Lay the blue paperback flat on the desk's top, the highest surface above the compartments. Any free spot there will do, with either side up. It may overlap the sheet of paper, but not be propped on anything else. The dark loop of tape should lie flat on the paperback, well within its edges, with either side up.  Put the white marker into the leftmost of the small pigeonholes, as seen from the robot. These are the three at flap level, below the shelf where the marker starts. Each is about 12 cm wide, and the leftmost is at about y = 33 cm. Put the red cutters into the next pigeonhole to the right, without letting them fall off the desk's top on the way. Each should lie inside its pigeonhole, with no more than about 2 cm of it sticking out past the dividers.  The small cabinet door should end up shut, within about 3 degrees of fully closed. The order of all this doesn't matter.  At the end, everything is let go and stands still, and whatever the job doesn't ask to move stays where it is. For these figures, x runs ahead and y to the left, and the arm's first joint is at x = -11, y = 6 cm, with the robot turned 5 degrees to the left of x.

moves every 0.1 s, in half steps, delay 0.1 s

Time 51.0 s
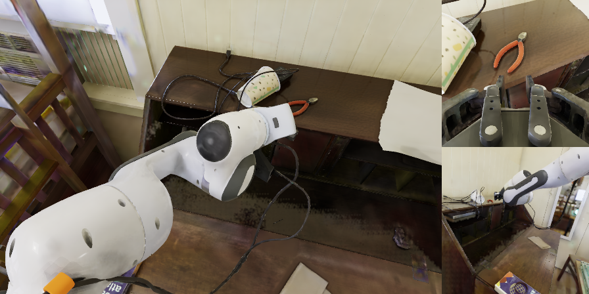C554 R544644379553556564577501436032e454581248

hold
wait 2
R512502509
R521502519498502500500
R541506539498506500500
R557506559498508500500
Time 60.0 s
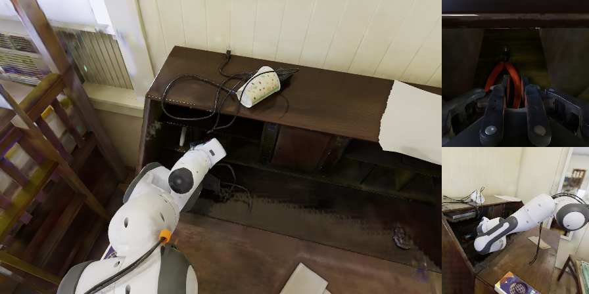C554 R495712410522557579596500473020e463625270

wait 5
R496484489
R496468481
R482452447498498502500
R471442414493496503500
R452440376485490503500
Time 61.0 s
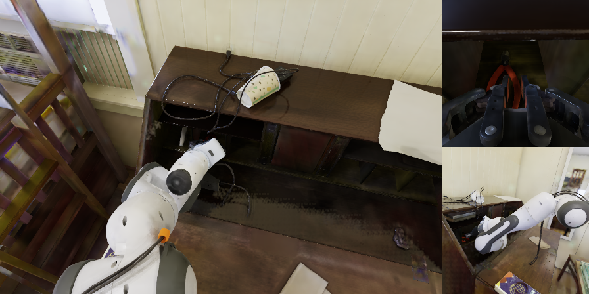C554 R494707407524555580596501471020e463618268

R440438347477484503500
R427444320458476506500
R416448301443470509500
R404456290429468510500
R398458283420470510500
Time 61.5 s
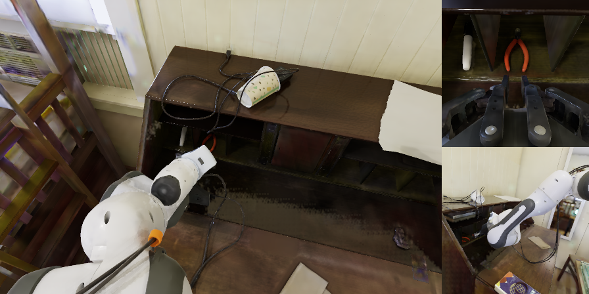C554 R482700383513572568598500481020e461593256

R395464297426480501506
R413472339445490499506
R408484344447496491500
R404496350446504477509
R429496387458504477509
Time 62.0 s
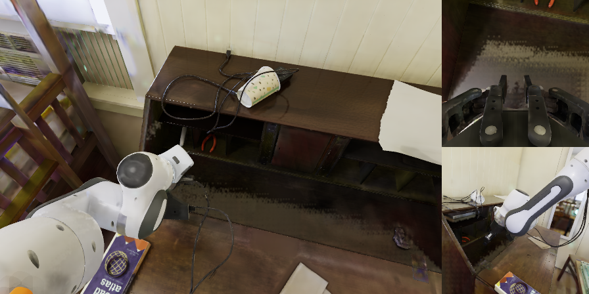C554 R464695354511592537599492491028e444574235

R419490389460508467507e435484431
R409488385458510457509e427498436
R397482375454514446510
R383476376453516439516
R381470386455516431509
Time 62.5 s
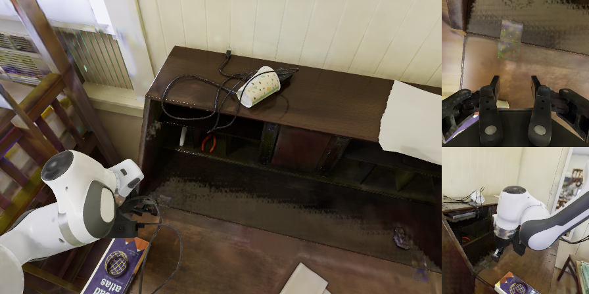C554 R442696327533594505594468491048e429573223

R392474402460514424516
R397480413463510421509
R411500437475502415508e369638514
R419518455486496411500e372662518
R432534476497488405500
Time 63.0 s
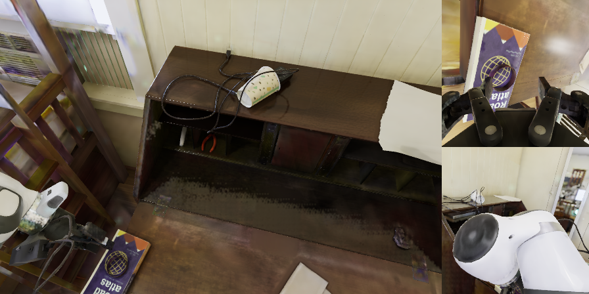C554 R421695304567572481573431499065e410588218

R439542487506480401500
R440544496510476400500
R437544499513472398500
R439546500513476409500
R443550500515480417500
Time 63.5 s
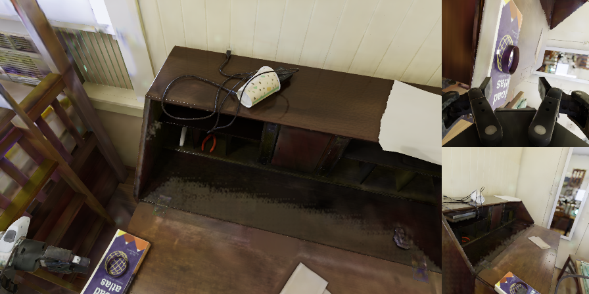C554 R411703296597525492525403504065e394618217

R462558504514492442500
R478564506512504462500
R491554512510508480500e540624576
R497542516508510489500e543588576
R495524515507508497500
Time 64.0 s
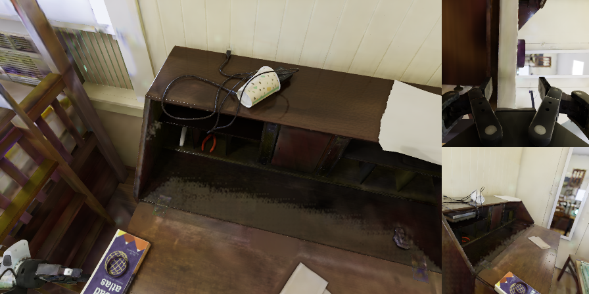C554 R408714294600499495499400499065e392645219

R491508512506506499500
R490500510
R489498504
R491500502
R496502501
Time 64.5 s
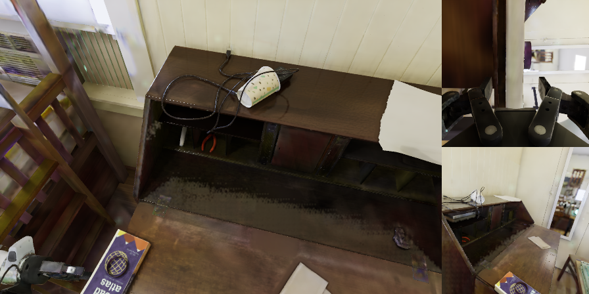C554 R407714295600500492500400497065e395649225

R497504504
R499504506
R497500505
R495498503
R496498499
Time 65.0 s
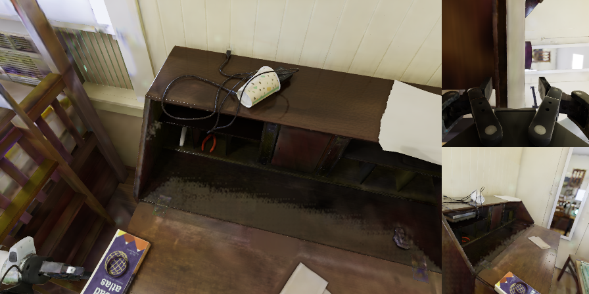C554 R407715296600499492499400496065e396651226

R496498497
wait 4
R511494498
R521488496
R534488495
R542490494
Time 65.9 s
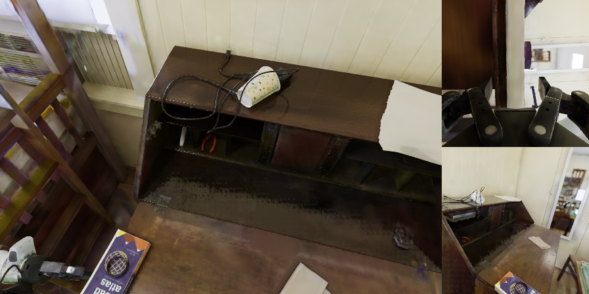C554 R409715295600498491497400496065e396650226

R546494495
R546496495e485430485
R540496494e488436489
R532498494
R522498494499498506460
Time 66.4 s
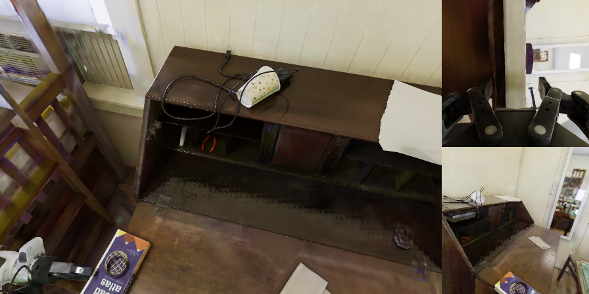C554 R415715295600496492496400496063e394645225

R513498497499498506460
R509498498499498506460
R506498499499498506460
R506498501499498506460
R508500500499500506470
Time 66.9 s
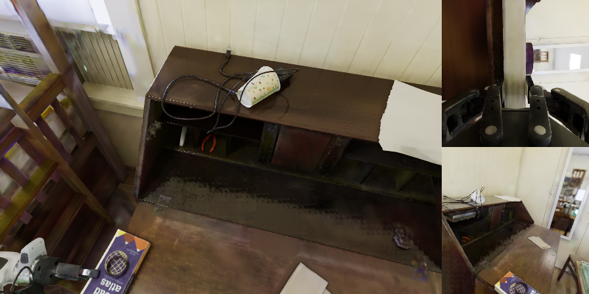C554 R415715295600497492497400496030e394643224

R509500498499500504470
R509502498498500502470
R508504500
R506504499
R504504501
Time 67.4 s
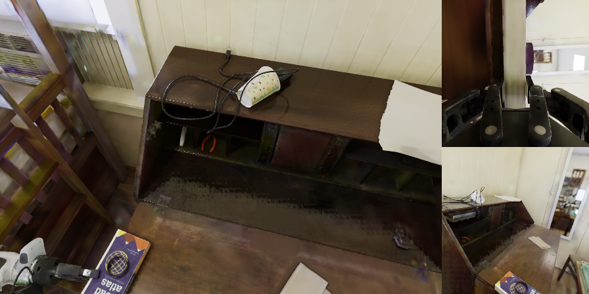C554 R416714294600499493499400496030e393640224

hold
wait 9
R497492505
R493484507
R490472510
R488460510
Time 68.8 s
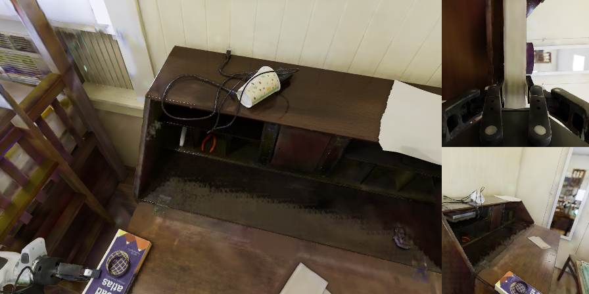C554 R416714295600499492499400497030e393639224

R491434512
R497408514
R526384522503498496490
R554368525501496494490
R591360533501492496490
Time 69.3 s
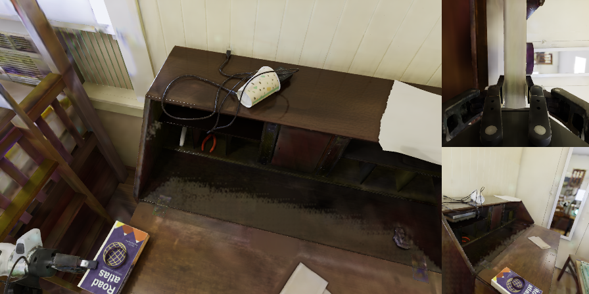C554 R417704301600501493501400497030e394632224

R615360536499490496490
R632362533496488497490
R639364529496486497490e537334471
R639366527496484499490e546336473
R636370526496484501490
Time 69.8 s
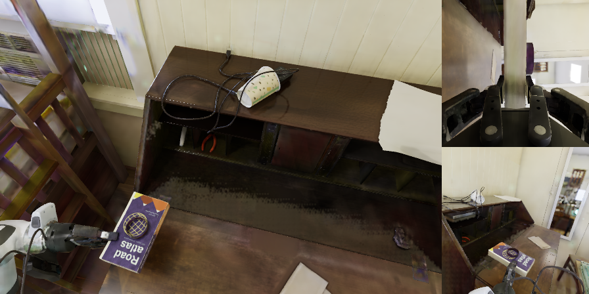C554 R439682314600498499498400497030e398613224

R636372526495484503490
R633374527495484503490
R635382528495482503490
R635392528495482503490
R638404526495480503490
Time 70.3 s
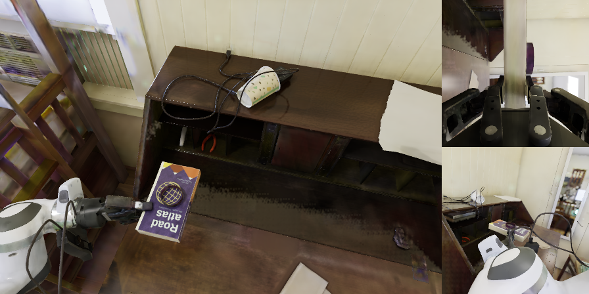C554 R464661325600498508498400498030e407593223

R639414527495478503490
R646428526495478503490e595398485
R648438526497476505490e600404488
R654454528499476506490
R659462531502474509490
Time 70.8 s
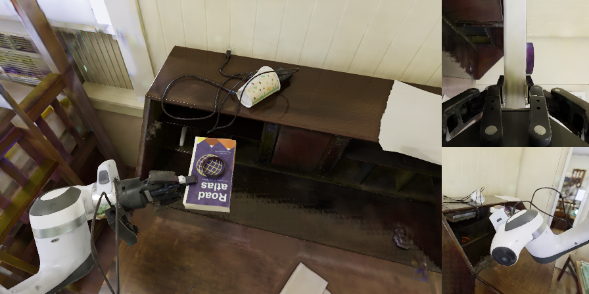C554 R492647335598497521496400502030e420580224

R663468532502474509490
R661470533505474507490
R658470535505474507490
R657468539505474507490e588464518
R655464542505474505490e587472524
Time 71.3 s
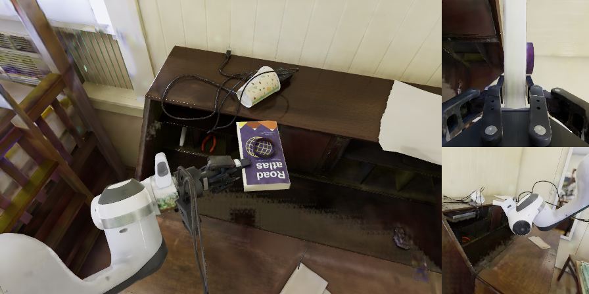C554 R524642343593499536498400503030e433573228

R656462544505474505490
R648460553507474506490
R642458562507474504490
R624466573507474504490
R609476586508474502490
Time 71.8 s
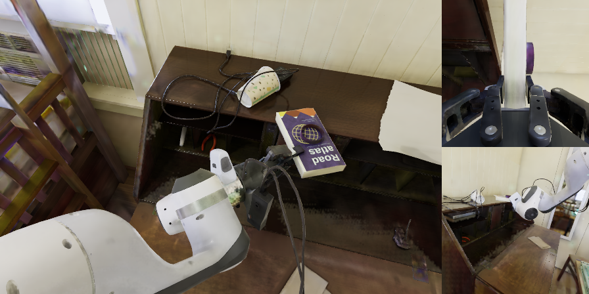C554 R554639349587502550500400503030e447573236

R590492596506474499490
R578502606507474497490
R570512608505474497490
R565516609505474497490e564570576
R550522592504480499490e556564565
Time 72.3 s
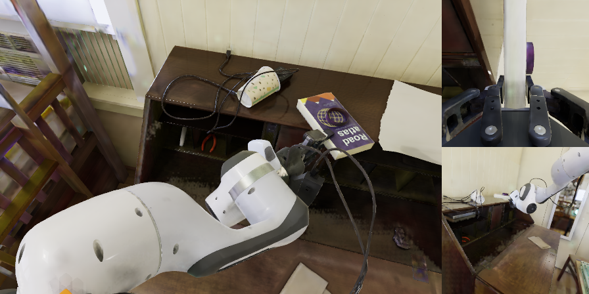C554 R573640364578501562500400502030e458581248

R540526576504486501490
R521524555504490501490
R505524546504492501490
R495522534504492501490
R490520527504494501490
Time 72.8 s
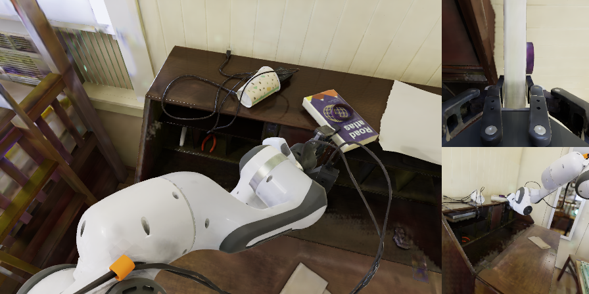C554 R578647370577502564500400503030e464588255

R492514521506494499490
R492506517506494499490
R493504515504496499490
R493502515502496498490
R491502514
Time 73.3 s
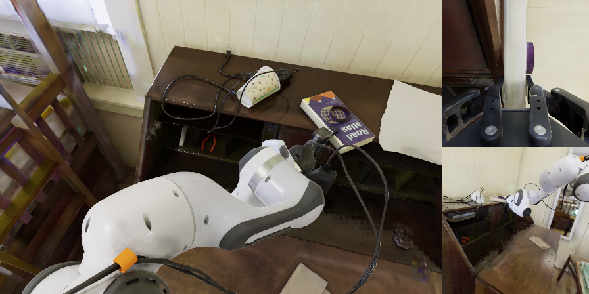C554 R578649371576501565501400502030e464590256

R491502514
R491502514502496498522
R491500512502496498522
R494500511502496498522
R497496505502498498514
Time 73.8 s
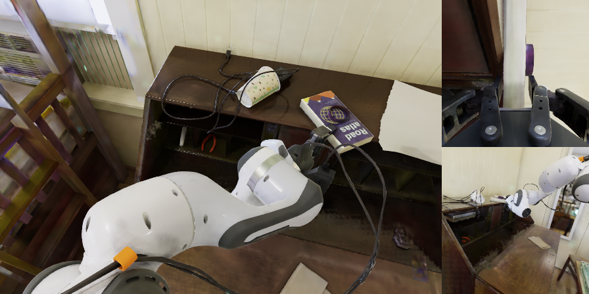C554 R576649373575501566500400501048e464591257

hold
R503498496
R503498496
R503500496
R501500496
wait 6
R488494487
R476488477
R456488458
